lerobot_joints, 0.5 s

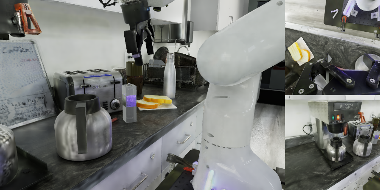R joints 1 -55 5 -158 -14 100 -4, 255 -44 266, -4 -31 -95, -16 94 -30, 88. Camera -99 511 313, 54 -81 -23, -83 -55 0
{"j1.pos": 1.0, "j2.pos": -55.3, "j3.pos": 4.5, "j4.pos": -158.4, "j5.pos": -13.6, "j6.pos": 99.7, "j7.pos": -4.4, "grip.pos": 100}

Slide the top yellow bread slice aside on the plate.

{"j1.pos": -6.5, "j2.pos": -49.6, "j3.pos": -0.1, "j4.pos": -158.3, "j5.pos": -16.9, "j6.pos": 107.0, "j7.pos": -1.4, "grip.pos": 93}
